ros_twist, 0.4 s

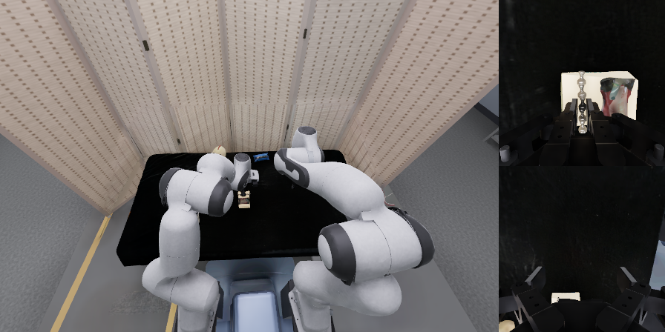R 466 -194 275, 0 0 -100, -100 -8 0, 85. L 523 56 55, 0 0 -100, -100 -8 0, 10. Camera -120 33 1109, 63 -1 -78, -1 -100 1

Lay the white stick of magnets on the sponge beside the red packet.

right_twist: {linear: {x: 0.000, y: 0.000, z: 0.000}, angular: {x: 0.00, y: 0.00, z: 0.00}}
right_gripper: {position: 0.085}
left_twist: {linear: {x: -0.001, y: 0.000, z: 0.027}, angular: {x: 0.00, y: 0.01, z: 0.00}}
left_gripper: {position: 0.021}
